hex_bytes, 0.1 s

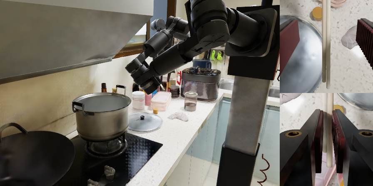R 129 337 1255, 1 99 -14, -100 0 -7, 8. L 137 304 1166, -3 90 43, 100 0 7, 56. Camera 529, 0 31 95, 100 0 0

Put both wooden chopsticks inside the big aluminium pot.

800800800800800800FFF7F47F68398008008008F0
